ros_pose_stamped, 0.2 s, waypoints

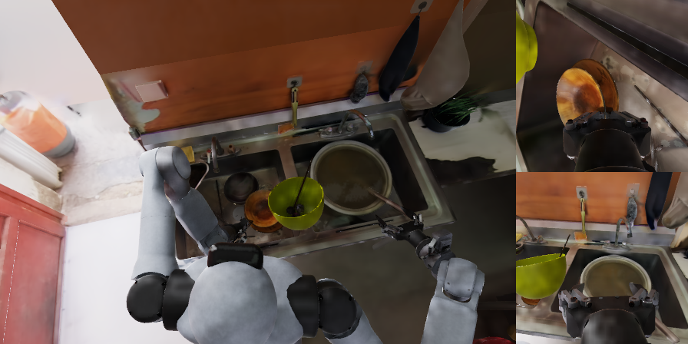R 297 -462 416, 77 28 -58, 35 -94 2, 90. L 333 4 101, 47 -42 -78, -59 51 -63, 3. Camera -19 -43 1409, 41 2 -91, 3 -100 -1
right_pose: {position: {x: 0.2969, y: -0.4620, z: 0.4157}, orientation: {x: -0.873, y: -0.161, z: -0.454, w: 0.074}}
right_gripper: {position: 0.0898}
left_pose: {position: {x: 0.3328, y: 0.0039, z: 0.1015}, orientation: {x: -0.392, y: 0.858, z: -0.304, w: 0.133}}
left_gripper: {position: 0.0027}

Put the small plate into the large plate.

left_pose: {position: {x: 0.3347, y: -0.0036, z: 0.0962}, orientation: {x: -0.393, y: 0.858, z: -0.304, w: 0.132}}
left_gripper: {position: 0.0000}
